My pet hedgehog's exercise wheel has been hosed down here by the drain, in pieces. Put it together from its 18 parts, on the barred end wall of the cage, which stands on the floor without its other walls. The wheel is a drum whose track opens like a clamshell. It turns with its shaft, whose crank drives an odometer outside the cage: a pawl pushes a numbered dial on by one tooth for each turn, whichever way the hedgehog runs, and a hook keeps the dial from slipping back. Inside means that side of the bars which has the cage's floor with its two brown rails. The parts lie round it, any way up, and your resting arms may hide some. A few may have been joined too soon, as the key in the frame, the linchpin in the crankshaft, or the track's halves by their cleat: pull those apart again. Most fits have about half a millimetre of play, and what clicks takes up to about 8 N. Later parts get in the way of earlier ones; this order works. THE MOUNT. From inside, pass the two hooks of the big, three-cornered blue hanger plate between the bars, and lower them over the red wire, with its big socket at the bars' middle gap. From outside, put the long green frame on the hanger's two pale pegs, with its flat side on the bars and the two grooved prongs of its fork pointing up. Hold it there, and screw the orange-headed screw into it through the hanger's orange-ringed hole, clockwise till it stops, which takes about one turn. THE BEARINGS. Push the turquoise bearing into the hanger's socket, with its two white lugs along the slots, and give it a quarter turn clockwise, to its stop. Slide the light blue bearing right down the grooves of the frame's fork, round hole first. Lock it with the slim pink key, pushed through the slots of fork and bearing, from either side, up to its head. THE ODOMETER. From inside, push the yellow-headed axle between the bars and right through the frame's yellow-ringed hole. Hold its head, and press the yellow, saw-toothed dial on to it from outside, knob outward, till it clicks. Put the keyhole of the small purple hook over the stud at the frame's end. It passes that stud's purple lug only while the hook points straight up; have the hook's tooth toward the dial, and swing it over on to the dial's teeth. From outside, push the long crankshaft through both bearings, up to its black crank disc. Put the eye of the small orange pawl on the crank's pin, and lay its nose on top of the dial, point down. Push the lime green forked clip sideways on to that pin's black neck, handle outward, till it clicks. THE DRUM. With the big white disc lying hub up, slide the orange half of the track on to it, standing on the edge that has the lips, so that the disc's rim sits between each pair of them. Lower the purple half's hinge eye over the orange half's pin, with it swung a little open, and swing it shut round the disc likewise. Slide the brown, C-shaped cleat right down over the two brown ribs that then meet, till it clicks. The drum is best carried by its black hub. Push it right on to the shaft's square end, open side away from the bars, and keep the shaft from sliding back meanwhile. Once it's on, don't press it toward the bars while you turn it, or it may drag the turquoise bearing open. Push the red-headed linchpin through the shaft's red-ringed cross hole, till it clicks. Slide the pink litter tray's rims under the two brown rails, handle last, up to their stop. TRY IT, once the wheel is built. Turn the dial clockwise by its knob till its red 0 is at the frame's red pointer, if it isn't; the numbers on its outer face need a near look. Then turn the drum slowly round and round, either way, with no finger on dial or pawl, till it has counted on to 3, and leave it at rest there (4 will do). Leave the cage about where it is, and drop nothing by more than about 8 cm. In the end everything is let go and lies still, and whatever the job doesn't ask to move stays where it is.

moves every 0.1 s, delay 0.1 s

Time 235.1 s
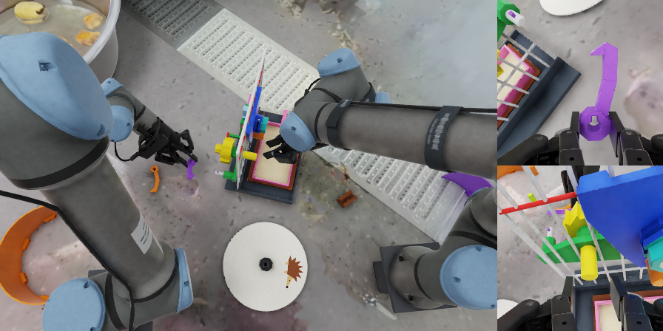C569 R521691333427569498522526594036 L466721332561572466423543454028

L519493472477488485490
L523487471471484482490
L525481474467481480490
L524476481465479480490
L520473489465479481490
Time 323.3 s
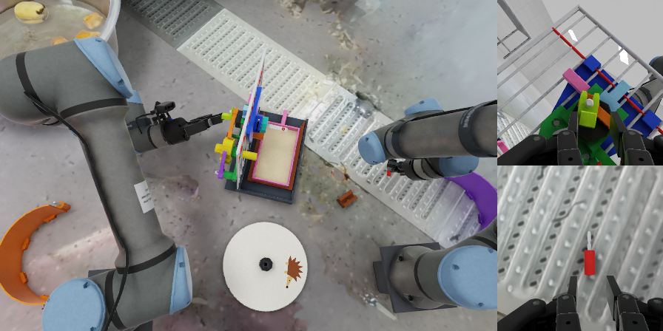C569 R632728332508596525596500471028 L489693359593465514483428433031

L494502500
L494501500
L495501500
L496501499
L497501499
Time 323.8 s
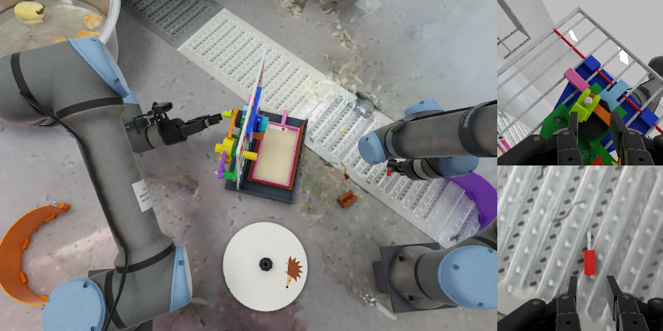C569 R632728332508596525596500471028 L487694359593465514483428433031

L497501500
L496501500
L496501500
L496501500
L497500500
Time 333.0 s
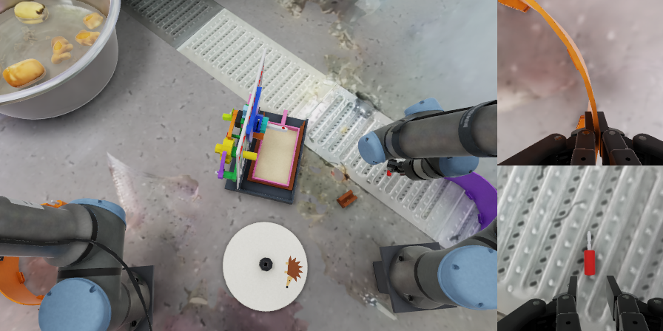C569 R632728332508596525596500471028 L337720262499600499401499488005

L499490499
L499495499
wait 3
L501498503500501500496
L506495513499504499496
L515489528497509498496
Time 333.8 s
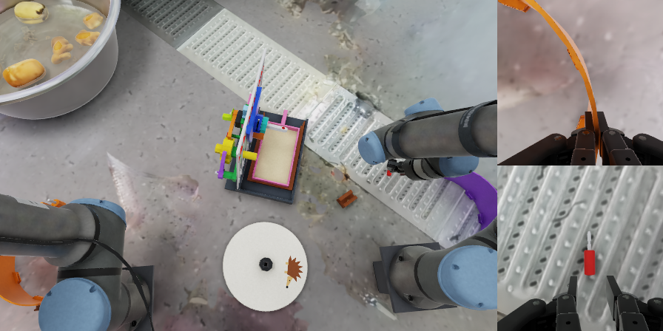C569 R632728332508596525596500471028 L338717263499600499401499490005

L524483542495515498496
L533477552493519498496
L542473557492522498496
L551469558491524499496
L559467554491526500496
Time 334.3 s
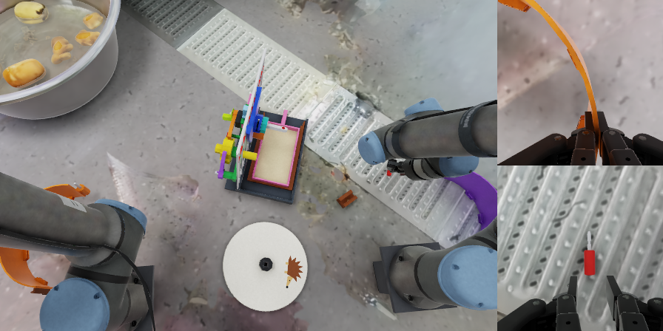C569 R632728332508596525596500471028 L353707285501599489402503518005

L564465549491526501496
L566464541491525501496
L564465533491524502496
L559469523492522503496
L550474516494519503496
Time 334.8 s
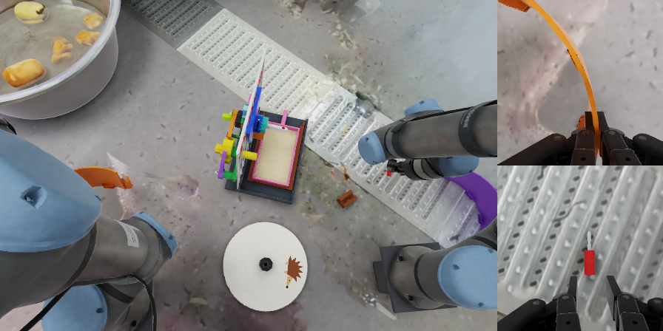C569 R632728332508596525596500471028 L381692303492597476416507554005

L538480510496514502496
L524486506498509502496
L511494502499504501496
L503498500
hold
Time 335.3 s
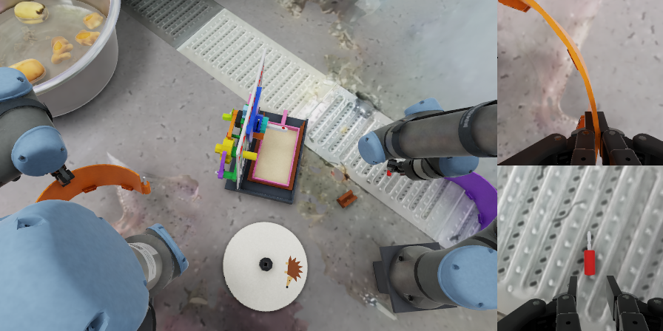C569 R632728332508596525596500471028 L391686305486595474424507564005

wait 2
L506499503501501500496
L521495511503504499496
L545489522506508498496
L569484528509512497496
L590478529512516496496
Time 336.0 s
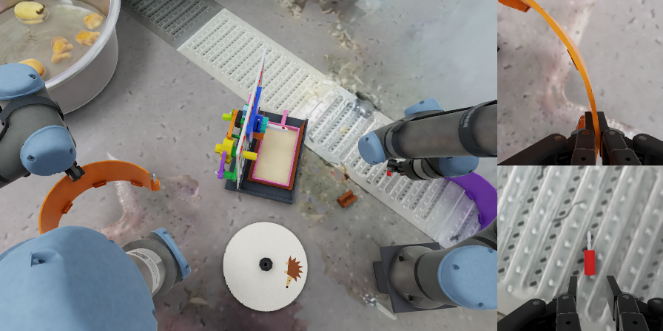C569 R632728332508596525596500471028 L404683312486597480429504571005

L606474521514518493496
L617471509513520491496
L620470494512520489496
L617470480510520489496
L605472469508519488496
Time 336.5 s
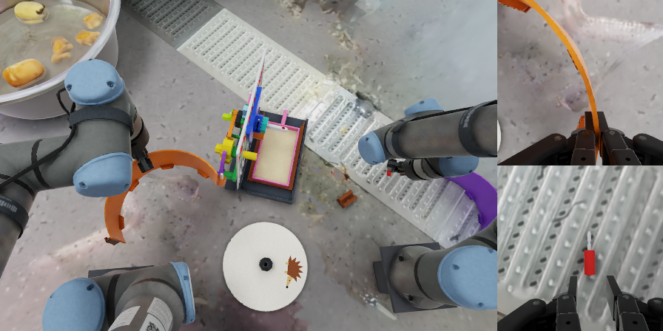C569 R632728332508596525596500471028 L454671315497600503453496588005

L588475463506517489496
L565480465504513491496
L540487475503508494496
L518495488501504497496
L505499497
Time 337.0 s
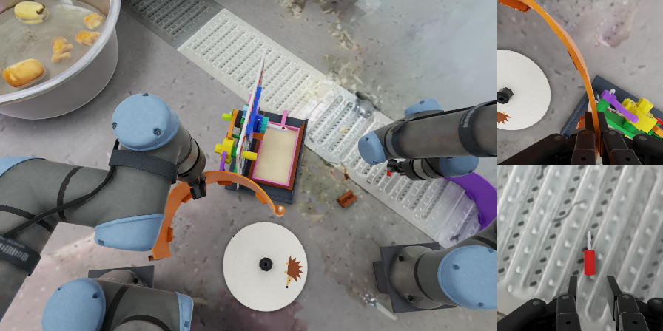C569 R632728332508596525596500471028 L482663303511599509469495595005

hold
hold
hold
L502504501499499500496
L505516504499496501496
L509533506498492501496
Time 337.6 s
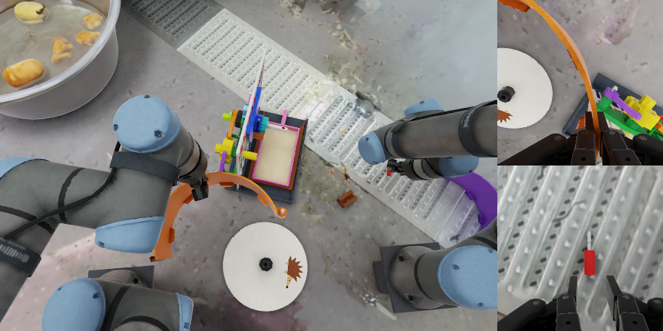C569 R632728332508596525596500471028 L483664303511599508468496595005

L512551505497488502496
L515563502495485502496
L516572495495483503496
L515576487495483503496
L512576477496482503496
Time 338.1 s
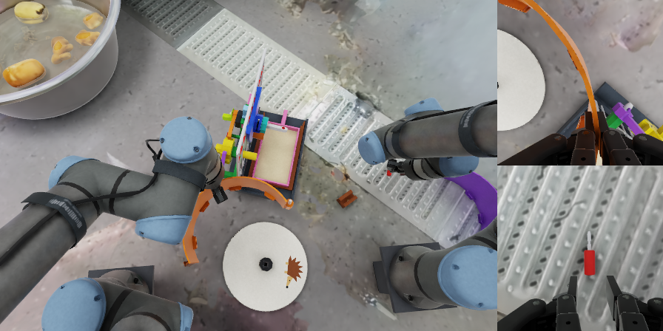C569 R632728332508596525596500471028 L489691303506600504448499585005

L508571472496483504496
L504562468497484504496
L501551469498486504496
L499537473499489502496
L499523482499493502496
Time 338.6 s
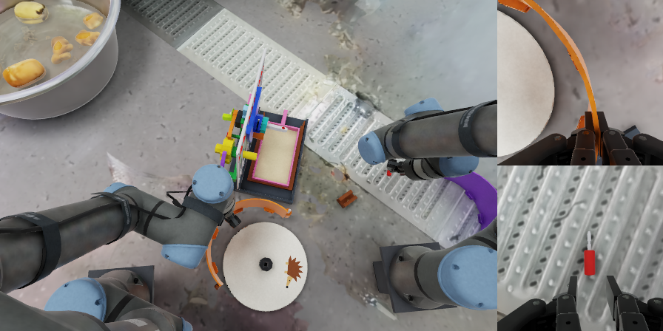C569 R632728332508596525596500471028 L491718290500600501429500570005

L499510491499497501496
L500503497
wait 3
L500501500
L500503500
L499504500
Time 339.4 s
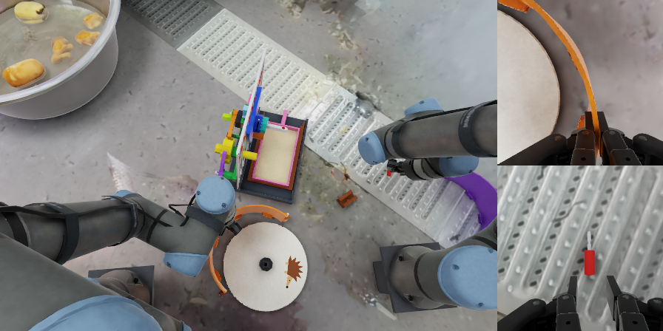C569 R632728332508596525596500471028 L491721288499600500427500569005

L499504500
L499504499
L500504500
L499504500
L499503500500501500496
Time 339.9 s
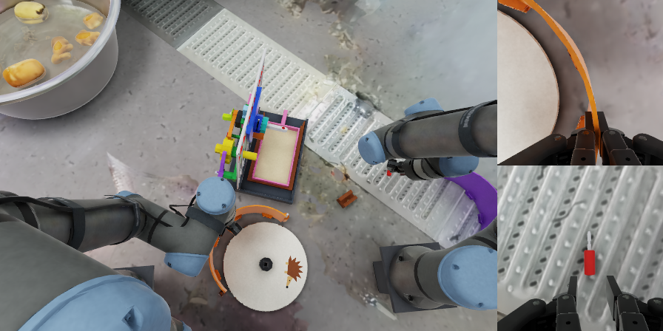C569 R632728332508596525596500471028 L491722288499600500427500569005

L499503500
L500502499
L500503499
L500503499
L499503500
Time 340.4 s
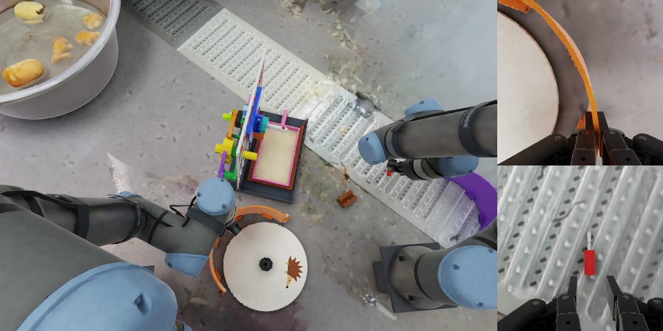C569 R632728332508596525596500471028 L491723288499600500428499569005

L499502499
L499502500
L500502499
L500503500
hold
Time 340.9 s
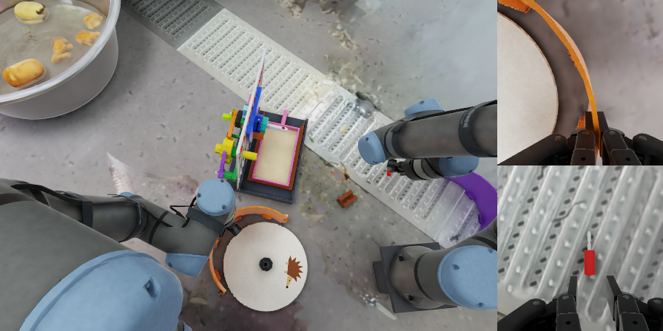C569 R632728332508596525596500471028 L491724288499600500428500569005

hold
hold
hold
hold
L500500500500500500514
hold
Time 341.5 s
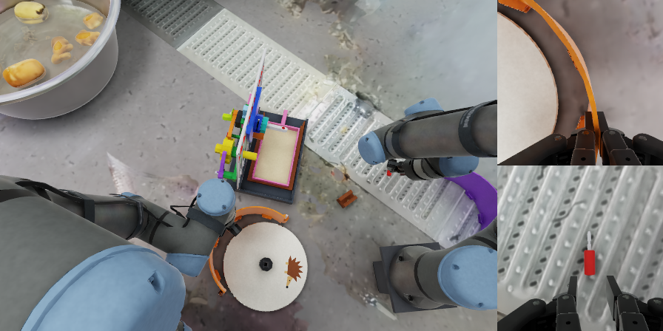C569 R632728332508596525596500471028 L491725288499600500428500569005

hold
L500500500500500500494
L502500497500500500490
L505500495500500500490
L508500492
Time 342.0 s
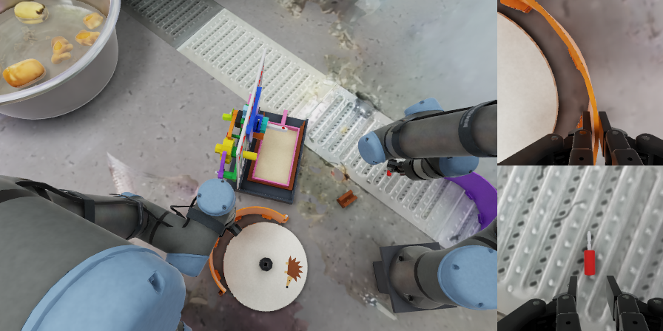C569 R632728332508596525596500471028 L492725288499600500428500569009

L508500493
L506500495
L505500496
L505500495
L506500494
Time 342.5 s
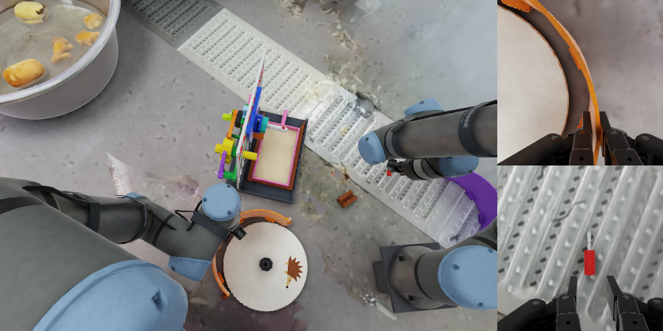C569 R632728332508596525596500471028 L494725285499600500428499569009

L505500495
L505500495
L504501496
L504501496
L504500497
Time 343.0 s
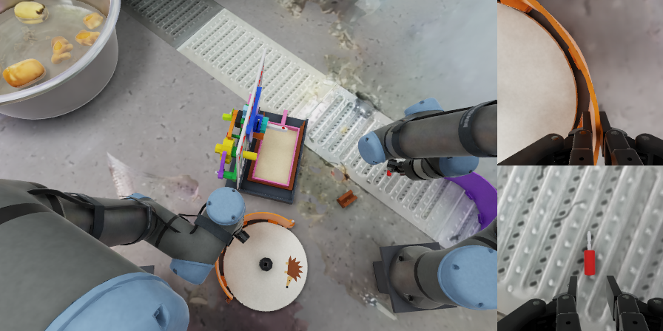C569 R632728332508596525596500471028 L496725284499600500428499569009

L504500497
L504500497
L503500497
L503500497
L502500497
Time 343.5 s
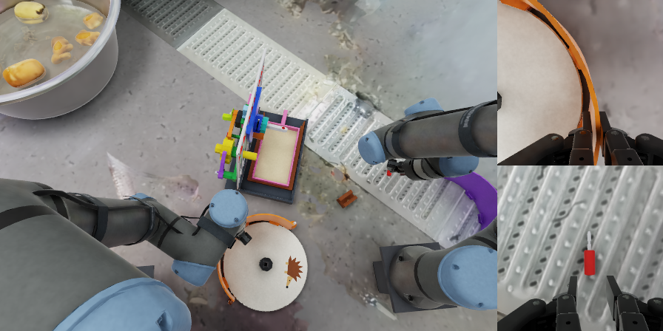C569 R632728332508596525596500471028 L498725283499600500428499569009

L502500498
L502500498
L503500498
L503500497
L503500498
